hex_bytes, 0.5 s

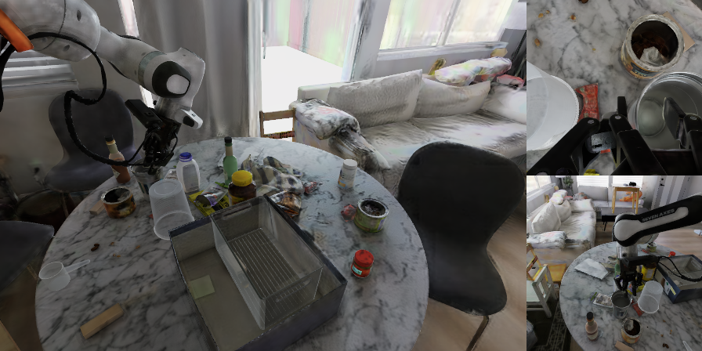R -332 447 674, -44 85 -27, -64 -9 76, 40. Camera 583, 1 57 82, 100 -1 0

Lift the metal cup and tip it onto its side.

79B7F28958008008008B1
